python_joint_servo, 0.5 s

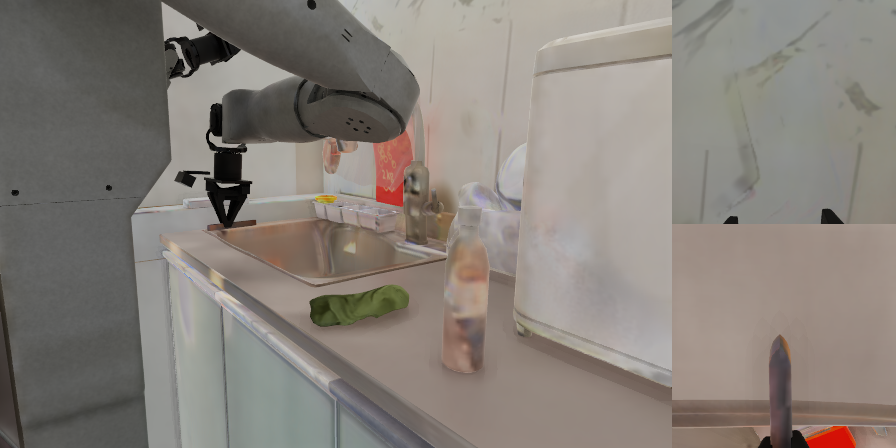R joints -60 -13 95 106 27 -3 87, 299 170 827, -8 -1 -100, -7 100 0, 6. L joints -14 7 21 -149 25 27 -2, 426 346 1239, 93 10 35, 7 -99 10, 30. Camera -10 -785 1002, 51 84 -18, 85 -52 0
right.servo_j([-1.051, -0.226, 1.663, 1.858, 0.474, -0.047, 1.526])
right.gripper.move(0.006)
left.servo_j([-0.237, 0.128, 0.375, -2.595, 0.429, 0.468, -0.028])
left.gripper.move(0.030)

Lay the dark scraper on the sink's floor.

right.servo_j([-1.051, -0.307, 1.608, 1.811, 0.442, -0.238, 1.492])
right.gripper.move(0.000)
